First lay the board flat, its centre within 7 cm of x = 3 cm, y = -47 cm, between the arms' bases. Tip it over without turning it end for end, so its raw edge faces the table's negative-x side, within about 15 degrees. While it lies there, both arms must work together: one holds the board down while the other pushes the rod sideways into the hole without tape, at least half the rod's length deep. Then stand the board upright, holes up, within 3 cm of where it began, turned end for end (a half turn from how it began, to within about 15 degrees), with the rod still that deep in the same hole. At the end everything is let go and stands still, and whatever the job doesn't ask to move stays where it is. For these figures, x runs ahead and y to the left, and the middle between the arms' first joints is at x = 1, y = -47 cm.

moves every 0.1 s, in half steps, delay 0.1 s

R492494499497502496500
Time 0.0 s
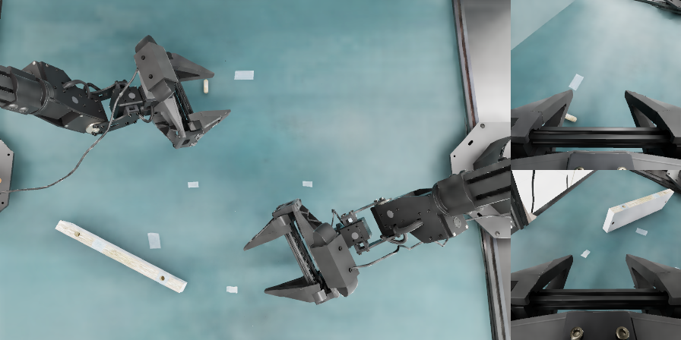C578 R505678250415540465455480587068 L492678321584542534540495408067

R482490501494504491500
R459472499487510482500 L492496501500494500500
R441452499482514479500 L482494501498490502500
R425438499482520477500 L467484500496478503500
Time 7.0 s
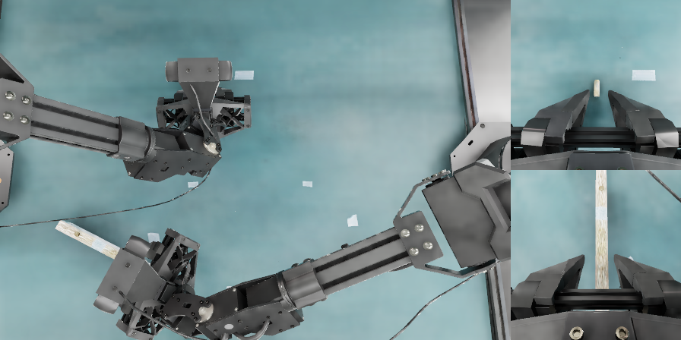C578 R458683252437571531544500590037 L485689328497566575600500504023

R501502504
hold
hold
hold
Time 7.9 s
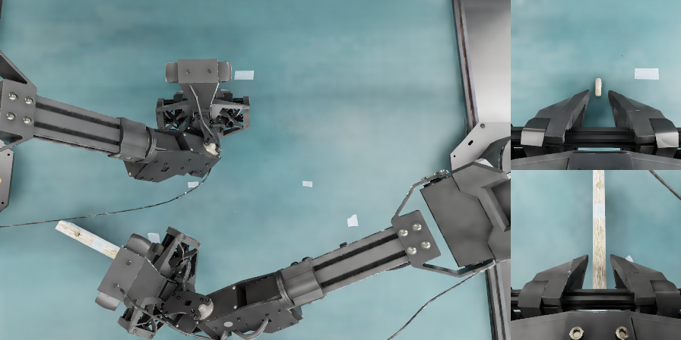C578 R458684253437571531544499590022 L485691328497566575600500504023

R498492500498500500486 L498506502502500502491
R498492500500500500492 L498504502500500502491
R500494498500500500492 L498504500500498500495
R498490500498500500492 L500504498
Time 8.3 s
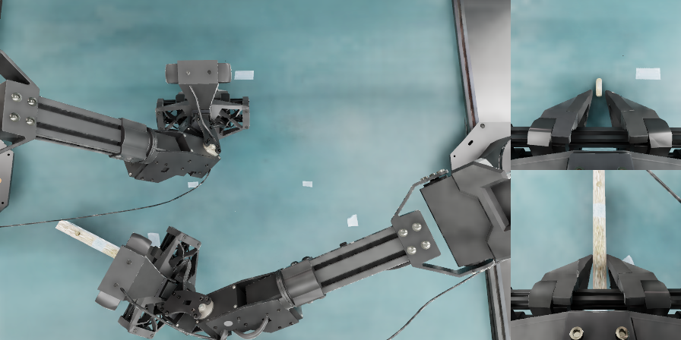C578 R458684253437571531544500590016 L485691329497565576600500504016

R500494498 L500504500
R498492498
R500494498 L500504500500500500484
R498494498 L500502500500500500484
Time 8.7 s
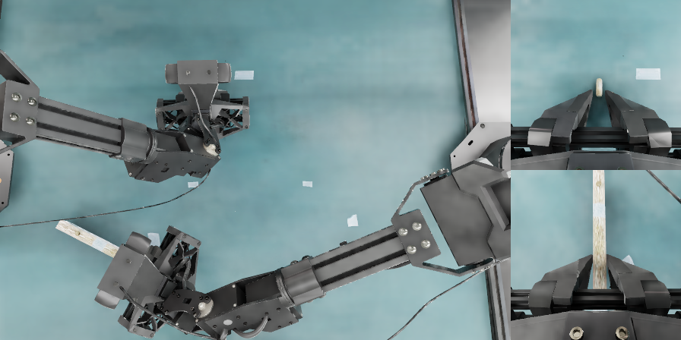C578 R459684253438572531544500590016 L485691329497565576600500504010

R500492498 L500502500500500500495
R498492498 L500502498498500500495
R500494498 L500502498498500500495
R498490500
R498484498
R498474498 L500500500
R496464499 L500496500
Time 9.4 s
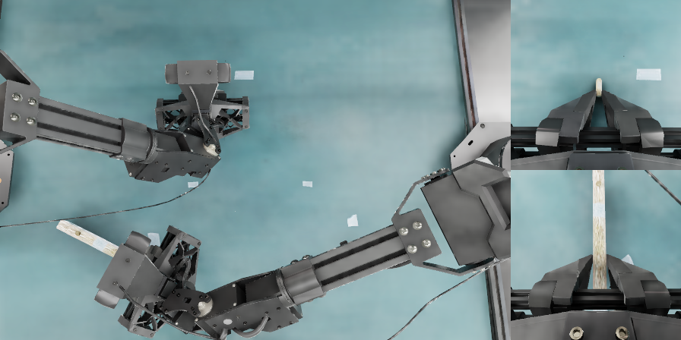C578 R459684253439573531544499590016 L484691329497565576600500504006

R495460497 L502492500
R493464497 L500494498
R495476497 L502488498
R493480497 L502482500
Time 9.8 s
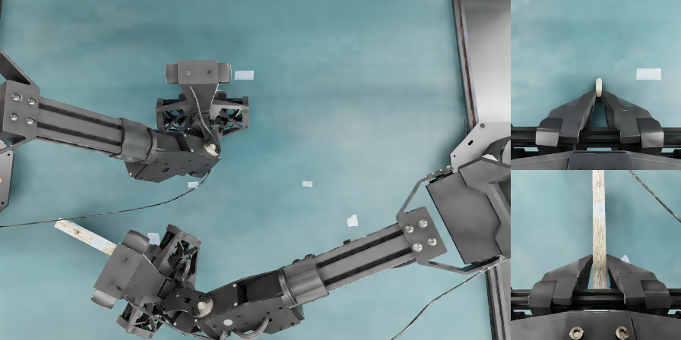C578 R459680253439573531544499590016 L484691329496565576600501504006

R493482497 L502476498
R495486497 L502470500
R495486497 L504466501
R494486499 L507466503
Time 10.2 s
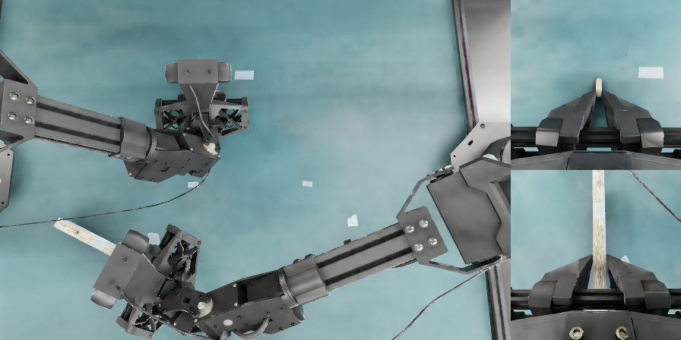C578 R459680253439573531544500590016 L484691328495566575600502504006

R495488497 L505470503
R498496498 L505472505
L505474503
L507474503
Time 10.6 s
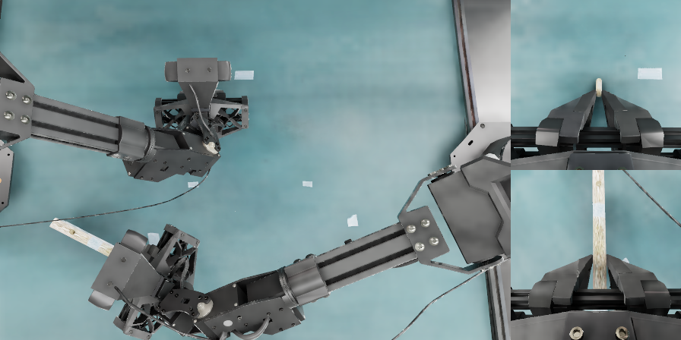C578 R458678253438572531544500590016 L484690328495566575600502505006

L505476503
L504482501
L502490502
L502492502
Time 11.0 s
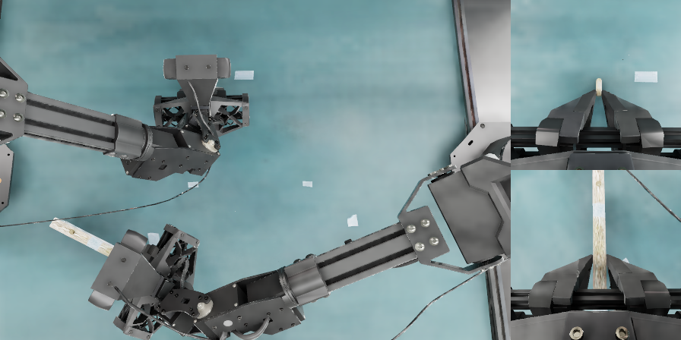C578 R458678253438572531544500590016 L484687328496566575600501505006

L502496502
hold
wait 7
R510496500499494496490 L490490502
R519496503497488492490 L482480503
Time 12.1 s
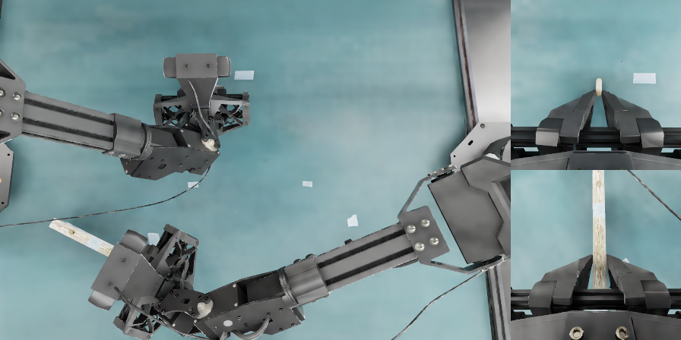C578 R458678253437572530543500590016 L484686329497566575600500504006

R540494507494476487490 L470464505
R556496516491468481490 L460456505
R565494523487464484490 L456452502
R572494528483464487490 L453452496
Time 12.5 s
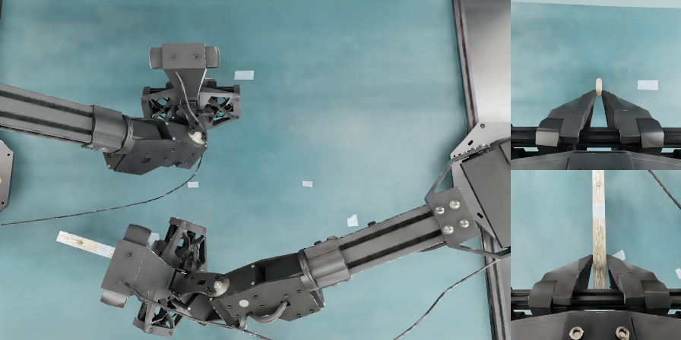C578 R466674254439578514524501597016 L479679330497566575600500504006

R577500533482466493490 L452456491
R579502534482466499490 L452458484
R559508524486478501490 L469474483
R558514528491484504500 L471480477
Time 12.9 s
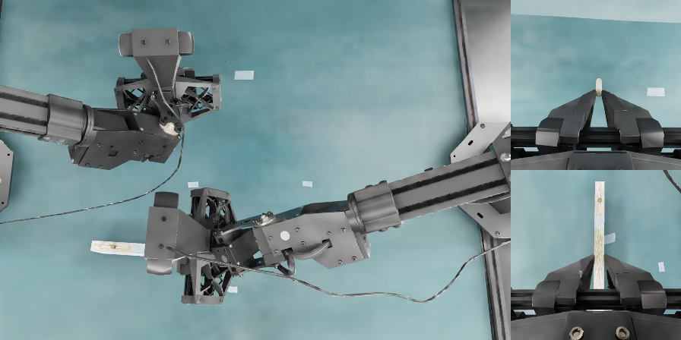C578 R476670259437578496503508600006 L473671329497566575600499505006

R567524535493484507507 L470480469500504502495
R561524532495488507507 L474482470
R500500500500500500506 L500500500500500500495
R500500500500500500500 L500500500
